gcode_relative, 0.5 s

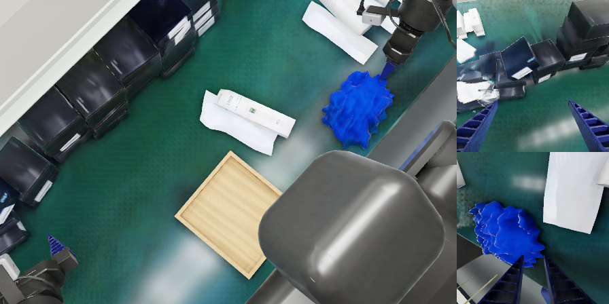R 178 -468 36, -7 51 -85, 13 -84 -52, 31. L 430 321 215, 76 -21 -62, -26 -97 1, 103. Camera 142 83 1311, 13 -14 -98, -73 -68 0

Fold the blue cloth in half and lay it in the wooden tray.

T1 G91 G1 X0.7 Y3.6 Z-6.9 A-0.1 B0.2 C0.0 S31.6
